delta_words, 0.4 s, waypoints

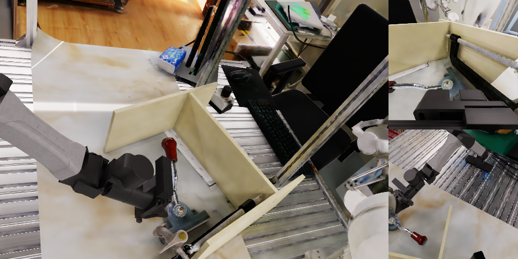R 180 725 410, 90 41 10, 11 0 -99, 0. Camera 765, 25 68 69, 94 -34 0

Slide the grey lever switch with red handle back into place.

R right 16 down 18 tipleft 2
